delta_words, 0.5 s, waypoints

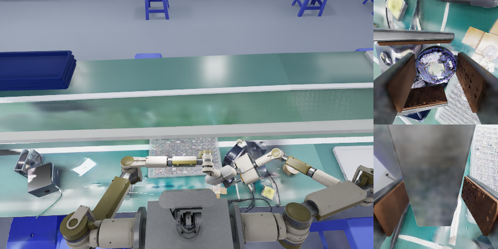R 237 1207 415, -73 65 -22, -29 0 96, 57. L 236 1209 412, 48 87 15, -83 50 -26, 44. Camera 1372, 0 84 54, 100 0 0

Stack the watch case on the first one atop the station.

R close 14 L tipaway 0 close 4
